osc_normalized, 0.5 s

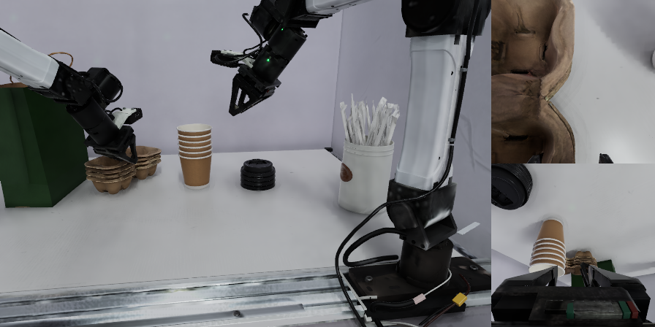R 335 -168 225, 31 52 -80, -86 51 0, 36. L 449 96 91, 54 -31 -78, -52 -86 -1, 36. Camera -395 -84 339, 94 -13 -31, -13 -99 0

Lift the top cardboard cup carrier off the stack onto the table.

[0.000, 0.000, 0.000, 0.000, 0.000, 0.000, 0.23, -0.005, 0.005, -0.002, 0.001, 0.000, -0.002, 0.21]
